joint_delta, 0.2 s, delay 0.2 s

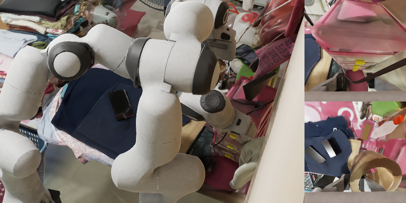R joints 11 1 -18 -114 0 99 45, 491 -297 345, -27 4 -96, -14 -99 0, 14. L joints -28 37 -44 -102 70 137 -48, 312 -416 224, 45 -25 -86, -34 -93 9, 43. Camera -580 -341 1228, 68 15 -72, 22 -98 0

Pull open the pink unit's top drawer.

R500500500500500500500493 L491546509543509520540499
